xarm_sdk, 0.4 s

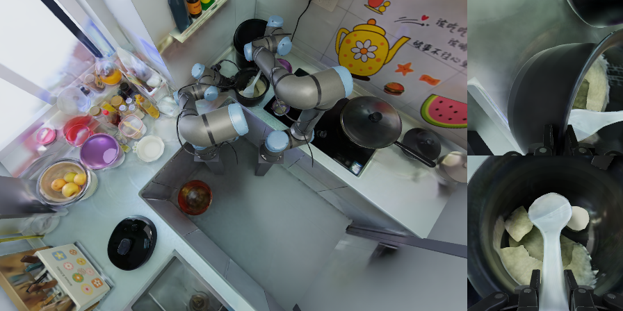R 452 -116 178, -24 18 -95, 67 74 -2, 26. L 382 37 141, 24 -60 -77, 29 -71 64, 14. Camera -352 -19 1207, 26 4 -97, 4 -100 -3
right.set_servo_cartesian([451.6, -116.1, 178.2, -178.6, -17.4, 137.7])
right.set_gripper_position(251)
left.set_servo_cartesian([382.4, 37.5, 140.5, 140.0, 0.1, 22.2])
left.set_gripper_position(134)

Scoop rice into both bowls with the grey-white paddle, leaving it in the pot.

right.set_servo_cartesian([450.7, -107.9, 128.5, -178.7, -20.2, 139.7])
right.set_gripper_position(0)
left.set_servo_cartesian([382.3, 37.5, 140.5, 140.0, 0.1, 22.2])
left.set_gripper_position(0)
